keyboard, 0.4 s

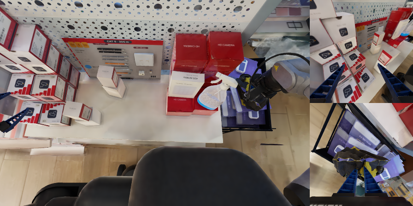R 491 756 285, 10 99 8, -62 -1 78, 17. L -507 568 164, 55 42 73, 80 0 -60, 98. Camera 838, 0 96 28, 100 0 0

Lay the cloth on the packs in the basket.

R> d2 f37 w1 x17
